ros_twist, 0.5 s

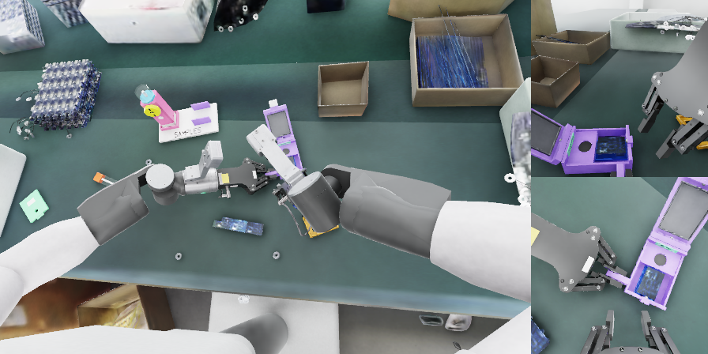R 380 -114 53, 39 29 -87, 61 -80 1, 32. L 415 -68 16, 24 -88 -41, -97 -26 0, 10. Camera 152 -204 737, 33 19 -92, 6 -98 -18

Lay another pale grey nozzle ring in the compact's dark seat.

right_twist: {linear: {x: -0.076, y: 0.008, z: 0.000}, angular: {x: -0.10, y: 0.03, z: 0.71}}
right_gripper: {position: 0.032}
left_twist: {linear: {x: 0.000, y: 0.000, z: 0.000}, angular: {x: 0.00, y: 0.00, z: 0.00}}
left_gripper: {position: 0.000}
